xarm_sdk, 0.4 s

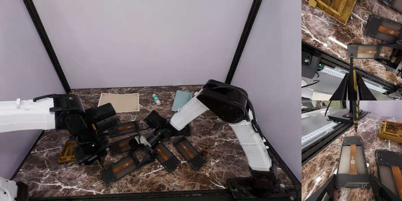R 171 41 13, -41 77 -49, 88 47 0, 73. L 110 159 131, 3 -4 -100, 51 -86 4, 15. Camera -183 1 622, 77 -7 -63, -10 -99 -1
right.set_servo_cartesian([170.8, 40.9, 13.5, -180.0, -60.4, 118.0])
right.set_gripper_position(658)
left.set_servo_cartesian([110.0, 159.2, 131.2, 177.5, -0.2, 30.4])
left.set_gripper_position(136)

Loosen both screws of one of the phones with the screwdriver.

right.set_servo_cartesian([170.0, 40.0, 11.6, -178.7, -59.9, 116.4])
right.set_gripper_position(559)
left.set_servo_cartesian([104.4, 164.0, 127.8, 179.0, -3.0, 5.5])
left.set_gripper_position(0)
